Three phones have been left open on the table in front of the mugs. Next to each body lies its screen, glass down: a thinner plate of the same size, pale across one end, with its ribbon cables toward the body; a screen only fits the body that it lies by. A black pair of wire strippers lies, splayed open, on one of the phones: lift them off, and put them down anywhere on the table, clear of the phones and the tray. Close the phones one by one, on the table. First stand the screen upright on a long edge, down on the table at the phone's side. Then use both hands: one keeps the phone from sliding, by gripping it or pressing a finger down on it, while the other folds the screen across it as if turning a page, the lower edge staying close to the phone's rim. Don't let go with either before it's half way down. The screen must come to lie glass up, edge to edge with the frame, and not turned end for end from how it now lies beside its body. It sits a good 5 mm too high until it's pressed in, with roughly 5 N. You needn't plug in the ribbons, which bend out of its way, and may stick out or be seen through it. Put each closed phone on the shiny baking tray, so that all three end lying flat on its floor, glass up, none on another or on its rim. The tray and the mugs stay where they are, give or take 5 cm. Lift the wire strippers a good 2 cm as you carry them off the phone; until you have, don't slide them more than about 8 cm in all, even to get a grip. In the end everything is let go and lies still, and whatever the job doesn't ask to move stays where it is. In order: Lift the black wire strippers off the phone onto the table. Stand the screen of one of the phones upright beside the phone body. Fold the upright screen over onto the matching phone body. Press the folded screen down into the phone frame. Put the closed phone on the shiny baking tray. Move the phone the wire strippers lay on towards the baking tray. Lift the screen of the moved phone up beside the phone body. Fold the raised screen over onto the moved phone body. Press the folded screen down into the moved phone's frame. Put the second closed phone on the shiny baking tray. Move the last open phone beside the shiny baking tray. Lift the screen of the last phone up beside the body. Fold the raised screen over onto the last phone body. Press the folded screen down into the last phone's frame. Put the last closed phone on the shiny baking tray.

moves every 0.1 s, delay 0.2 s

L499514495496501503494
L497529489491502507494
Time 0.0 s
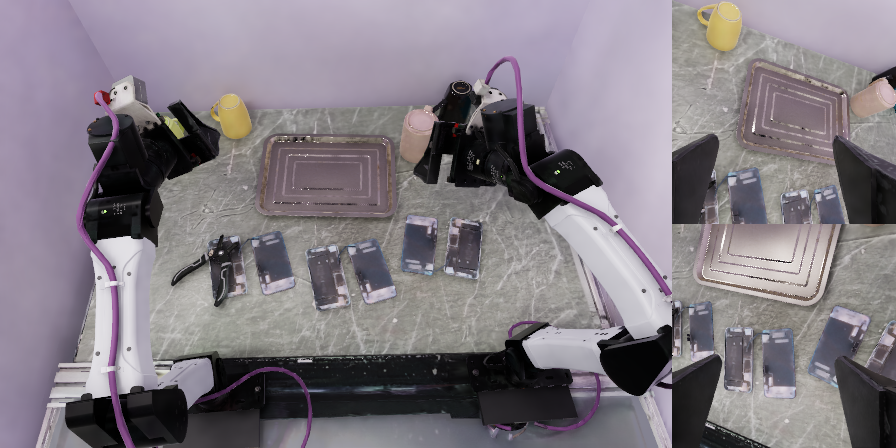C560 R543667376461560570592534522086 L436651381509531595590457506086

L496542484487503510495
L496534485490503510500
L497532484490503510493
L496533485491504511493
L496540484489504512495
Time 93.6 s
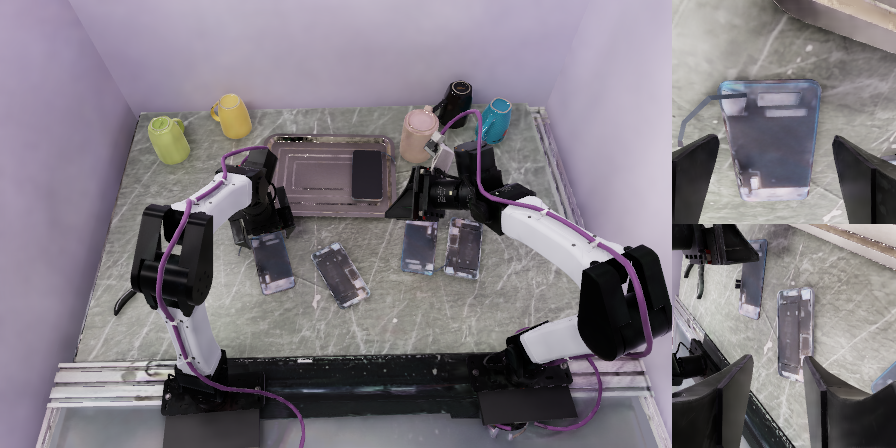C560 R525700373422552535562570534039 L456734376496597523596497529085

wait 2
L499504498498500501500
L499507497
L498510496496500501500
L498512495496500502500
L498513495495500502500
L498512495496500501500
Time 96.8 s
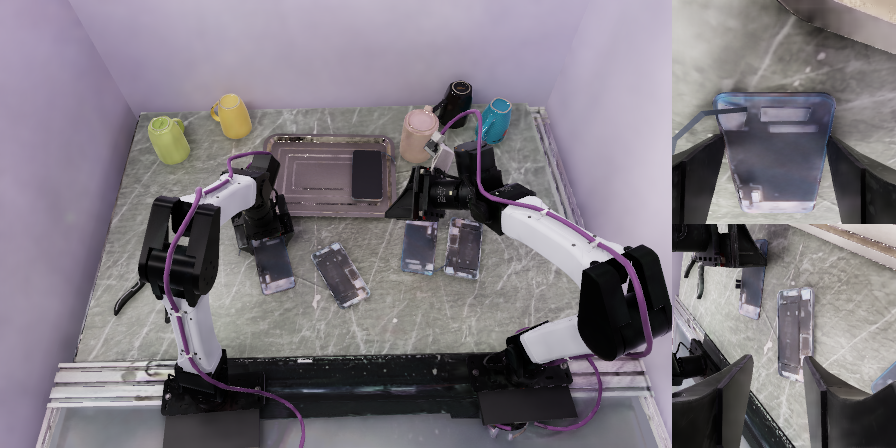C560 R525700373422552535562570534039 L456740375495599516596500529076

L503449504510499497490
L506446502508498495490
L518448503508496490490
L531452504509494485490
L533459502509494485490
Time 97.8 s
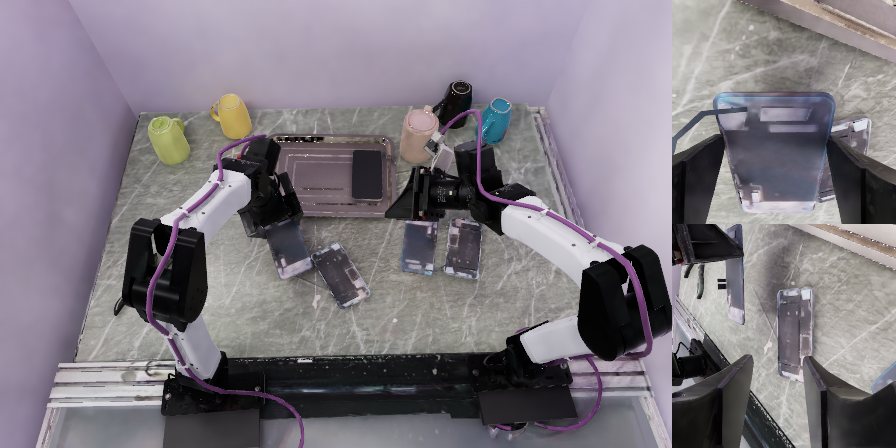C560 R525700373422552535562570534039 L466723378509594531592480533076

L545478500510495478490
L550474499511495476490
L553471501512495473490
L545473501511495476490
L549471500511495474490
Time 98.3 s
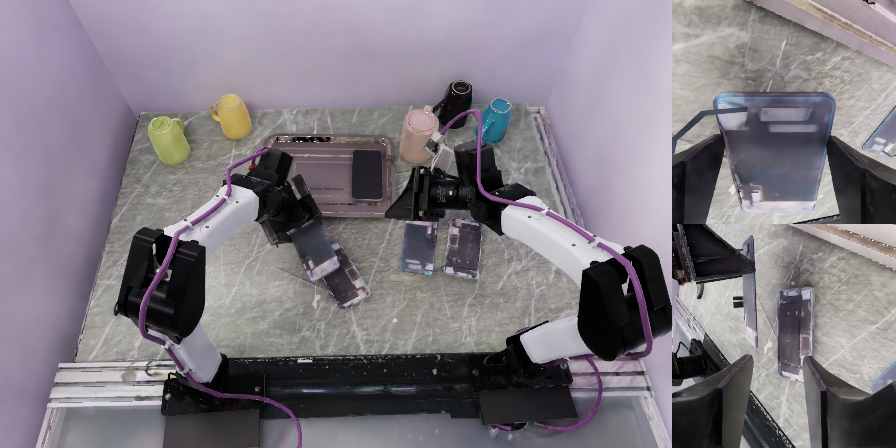C560 R525700373422552535562570534039 L480722376526589538584460536076

L552469502512495472490
L546469501511496475490
L546474493509498477490
L545477487507500478490
L537479486506500482490
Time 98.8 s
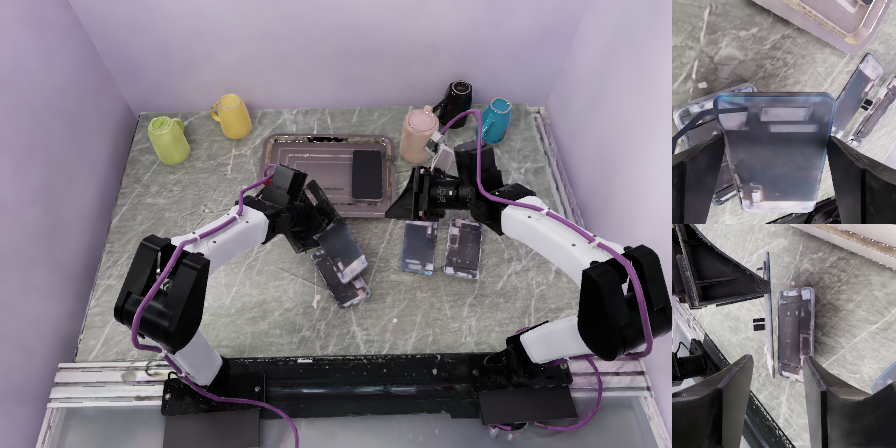C560 R525700373422552535562570534039 L494722374541579546572441537076

R491512497 L527479490505501485490
R484521493500502499500 L517476500505500488490
R480528492 L511476503505500490490
R484529492500503499500 L508479502504500492490
R489524496501504499500 L507484501503500493490
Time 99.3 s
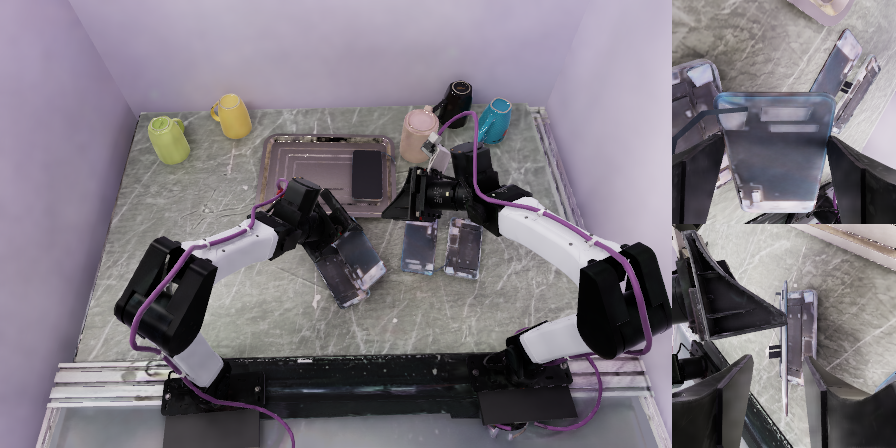C560 R522702372422551535562571535039 L502723371549573547566434535076

R492518499502504500500 L506486501503501494490
R491515498502503500500 L506488502503501494490
R494513497 L505489501502501495490
R496514498 L505490502502501495490
R497514498 L505491501502501495490
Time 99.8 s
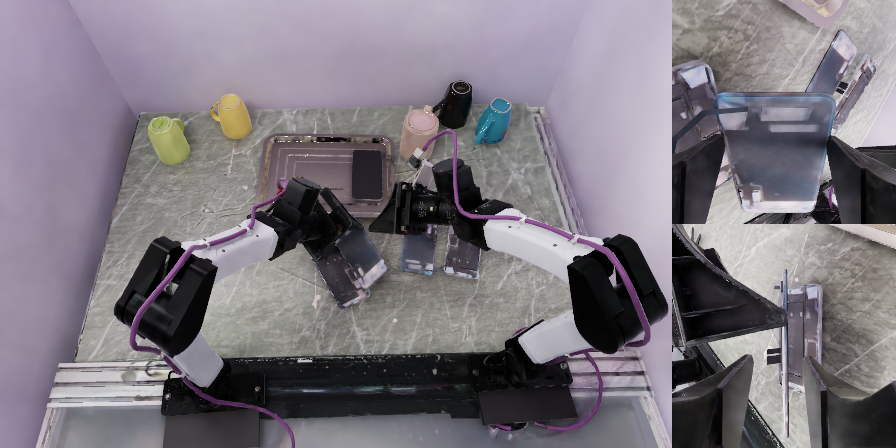C560 R517708369422552535562571534039 L503722371550573548565433535076

R496515496500501499500 L505492501502501495490
R496516495 L505491501502501495490
R497515495 L505492501502501495490
R498514495 L505492501502501496490
R499512496 L505492501502501496490
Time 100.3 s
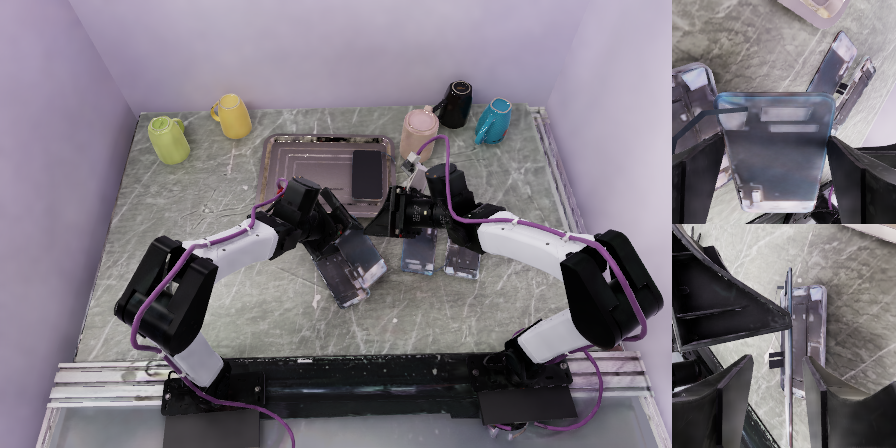C560 R514710369421551535561571535039 L503722371550573548565433535076

R501511497 L505491501502501496490
R503510499 L505490501502501495490
R503510498 L505490501502501495490
R503511498 L505490501502501496490
R503511498 L503492500502501497490
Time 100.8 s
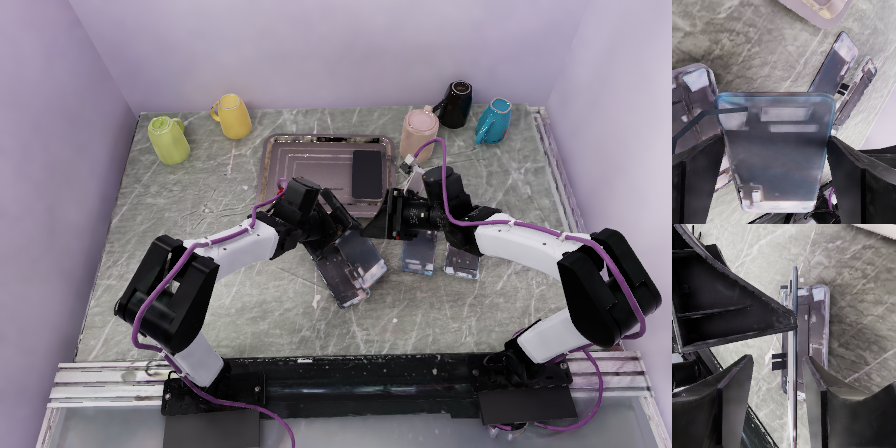C560 R513711368421551535561571535039 L503723371550573547565432535077

R503510498 L502493500
R502505499 L501494499
L500496499
L499496499
L499497499
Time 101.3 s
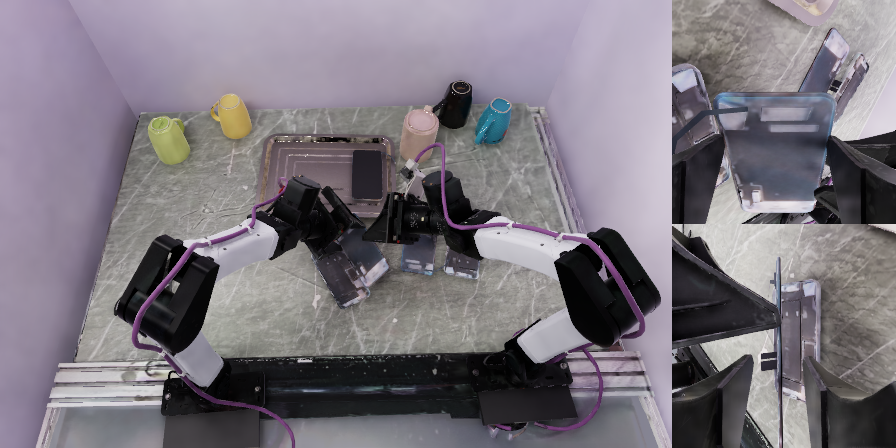C560 R514714368423552536563570534039 L504721372552571548564430533077

L500497500
hold
hold
hold
R500499499500500500460
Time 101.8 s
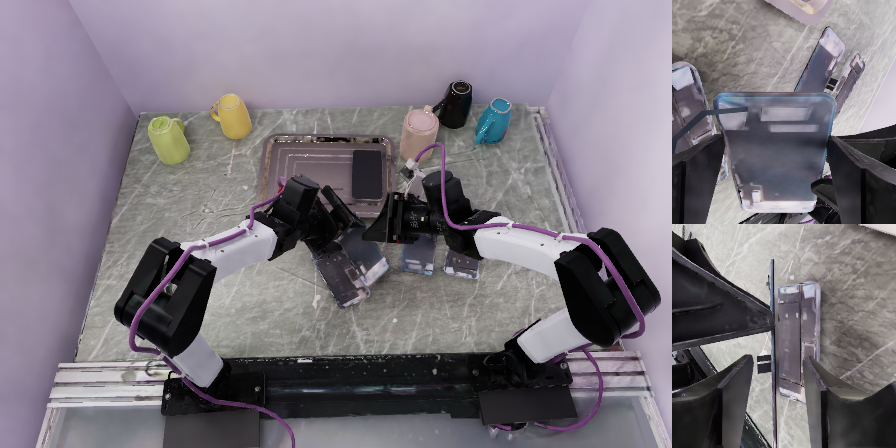C560 R514714368423552536563570534039 L504720372553570548563430533077

R500499499500500500460
R500499499500500500474
hold
hold
hold
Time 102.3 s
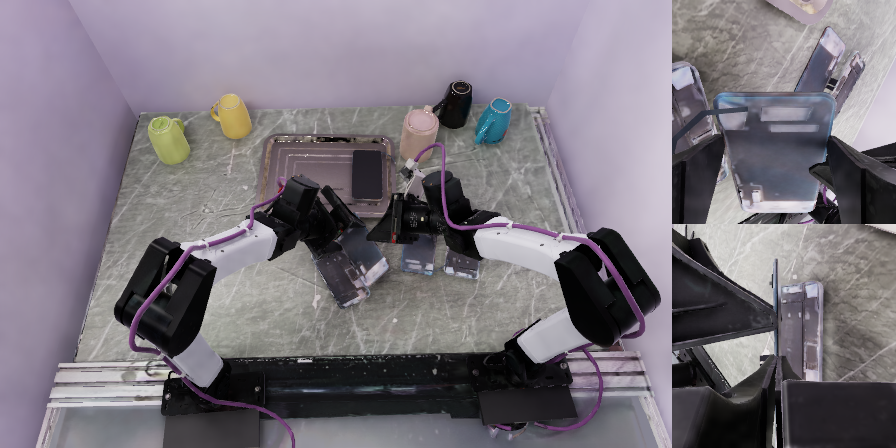C560 R514713368422551536562571534002 L504720372553570548563430533077

L500501500499499500514
L500501500499499500510
L500501500499499500510
hold
hold
R499498500
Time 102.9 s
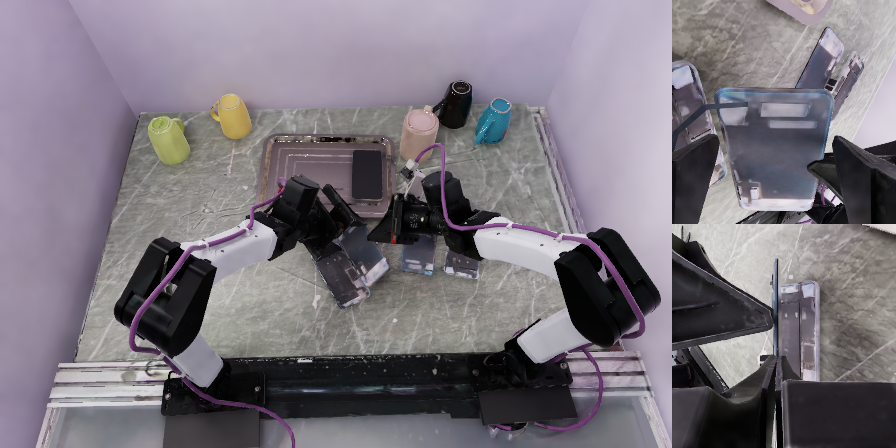C560 R514714368423552536563570533003 L504720372553570548562430534085

R499498500
R499498500 L493501494498502502500
R499497500 L486500488496503504500
R499498500 L482493484497507503500
R499498500 L480486482500512501500
R500495502505500494498 L482490490501518500500
R501492504510502487498 L483501496500522499500
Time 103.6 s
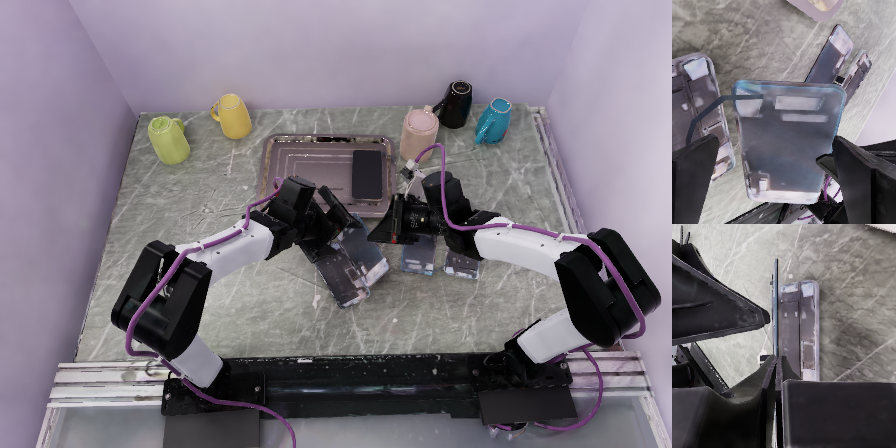C560 R514714368423553536563570533003 L501719370552572546564432535085

R500490504514503480498 L484513499497525500500
R498485508517504477498 L485517500497527500500
R498490510517504475498 L486518498497529499460
R500500509515505473498 L486517495497529498460
R502506509514506473498 L486515497497529497460
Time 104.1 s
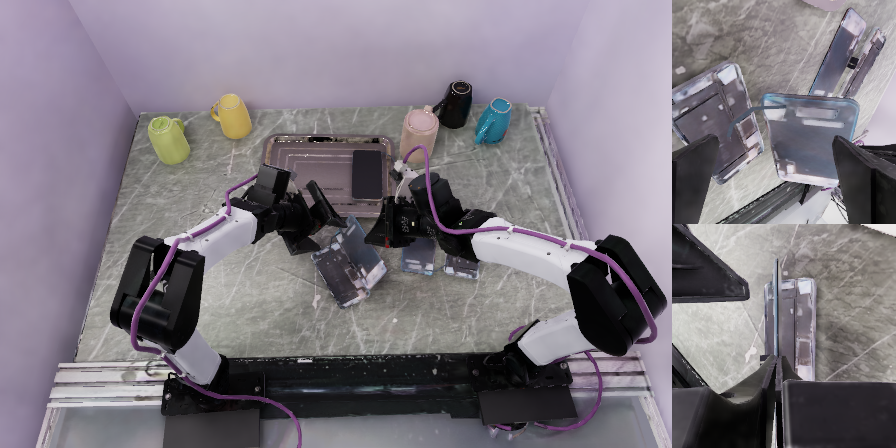C560 R512712365431559541572556541003 L493720371559573534569432524080

R502508509514506473498 L486513498497528496460
R501511510514507474498 L488512501498526496460
R501511511514507475498 L490512502499524495474
R503508512511506481498 L495508499500518495500
R503507512509506486498 L498510493499514495500
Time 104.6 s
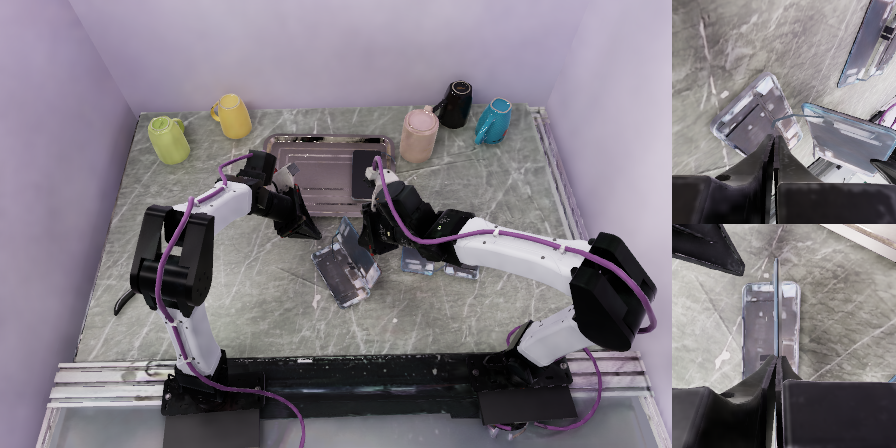C560 R508712363448568552583527549003 L486726375566573516573432507001

R502505511507505490498 L501510488498511496500
R499505509505504492498 L502511489498509496500
R496504507504502493498 L502512490497508496500
R496504506504502494498 L503512491497507496500
R496503506504502494498 L503512491497506496500
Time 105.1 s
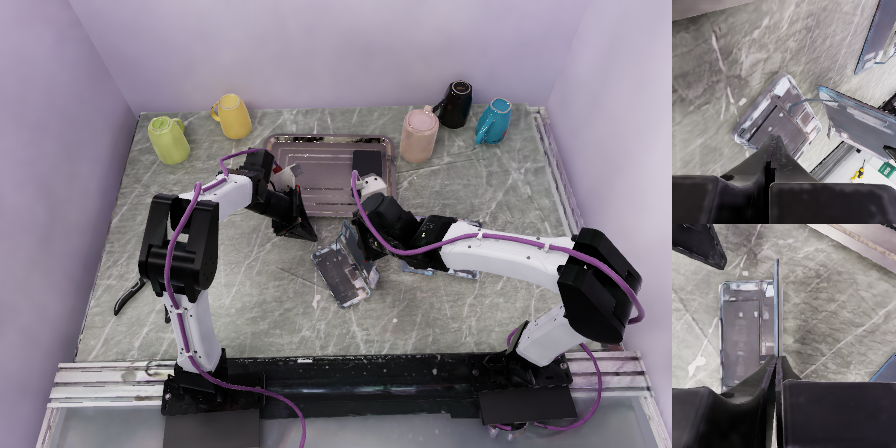C560 R508714363458570558587512549003 L485730375568573509573432498000

R496503506504502494498 L503512491497506496500
R496504506504502494498 L503511491497506496500
R497502508503503495498 L503509492497505496500
R499501509503503496498 L503507492497504496500
R499500510503503497498 L503505493497504496500
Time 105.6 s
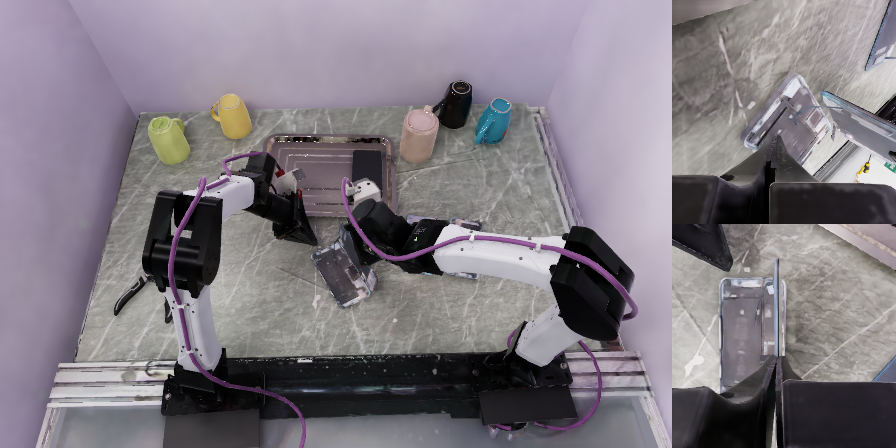C560 R507716362460570559586507550003 L485733374569573506573432496000

R499500509502503498498 L503504493498504496500
R499500509502503498498 L503504493498504496500
R499500508502502498498 L503503493498503496500
R501500506 L503503494497503497500
R502500503 L501502495498502498500
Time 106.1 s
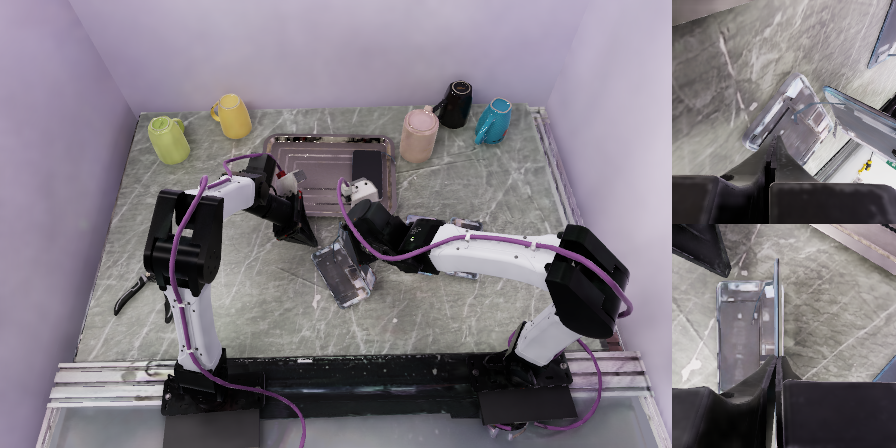C560 R506716363462570560587505549003 L485734374569572504572431495000

L500502496
L500500498
hold
hold
hold
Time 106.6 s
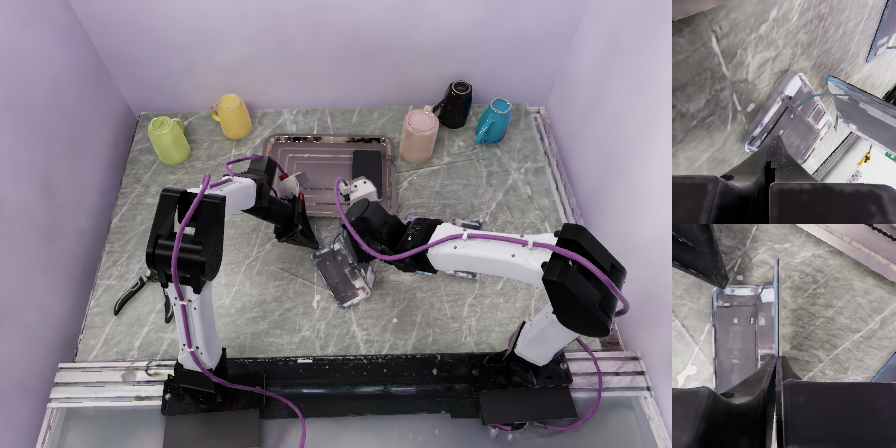C560 R506716364463570562587504548003 L486735373571570502570429494000

R500504499499500499498 L499503499498499500500
R500507499 L499506498497499501500
R500511499498500497498 L499510497496499501500
R501513499498500497498 L498512496496499501500
R501513499498500497498 L498512497496499501500
R501511499498500497498 L499511497496499501500
R501509499 L499510497496499501500
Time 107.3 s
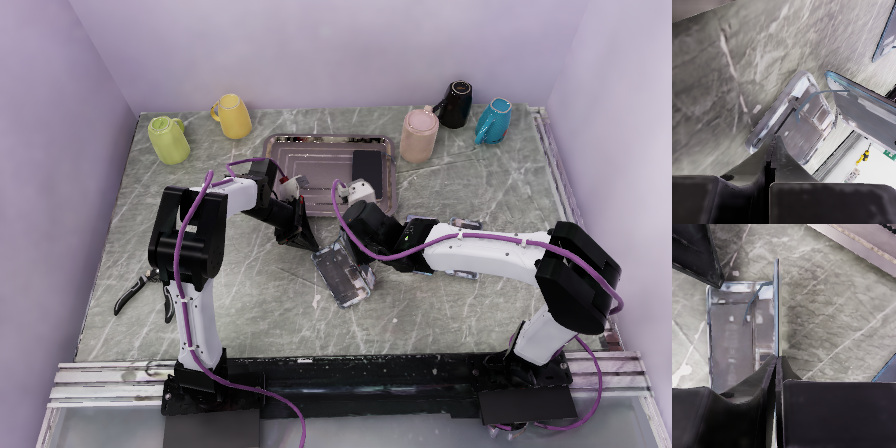C560 R506719364465571561587502548003 L486737372571570500570429496000

R501509499 L499507498
R501509499498500498498 L499503499
R501509499 L499503500
R501508499 L499503500
R500505499 L499503500
